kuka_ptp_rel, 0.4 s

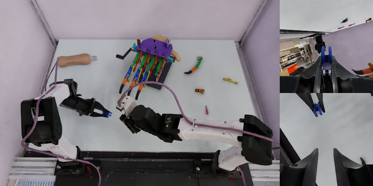R joints 72 86 59 -7 15 7, 167 85 157, 49 68 -55, 83 -56 5, 28. L joints 8 93 52 -60 45 -55, 220 194 101, -5 -73 -68, 93 -28 24, 16. Camera -174 18 958, 51 2 -86, 2 -100 -1

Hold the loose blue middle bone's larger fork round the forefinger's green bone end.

R: PTP_REL {A1 -4.64, A2 2.83, A3 -5.13, A4 14.24, A5 -11.07, A6 -10.82}
R: GRIP(28.9)
L: PTP_REL {A1 0.05, A2 0.41, A3 0.31, A4 -0.46, A5 0.08, A6 0.35}
L: GRIP(0.0)
